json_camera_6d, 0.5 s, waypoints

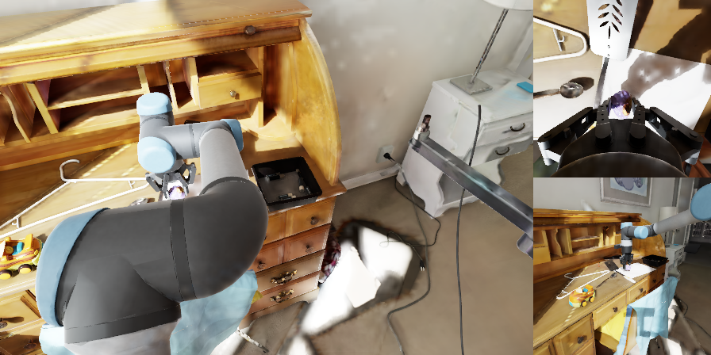R -258 41 977, -1 72 69, 94 -23 25, 39. Camera 759, 1 -72 -70
{"arm": {"position": [-0.258, 0.041, 0.977], "rotation": [-0.341, -0.652, 0.677, 0.940, -0.232, 0.250], "gripper": 0.039}}

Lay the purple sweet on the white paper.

{"arm": {"position": [-0.258, 0.055, 0.992], "rotation": [-0.340, -0.654, 0.676, 0.940, -0.232, 0.249], "gripper": 0.000}}
